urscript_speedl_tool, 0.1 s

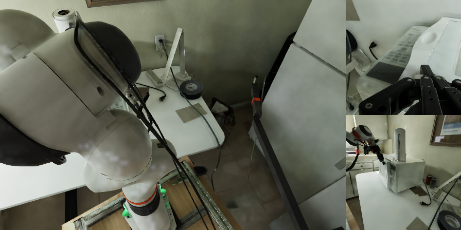R -368 572 612, 34 83 45, -88 45 -17, 0. Camera 862, 0 74 67, 100 0 0

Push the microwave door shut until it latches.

speedl(in_tool([-0.006, -0.006, 0.005, 0.01, 0.02, 0.02]), a=5)
rq_move(255)
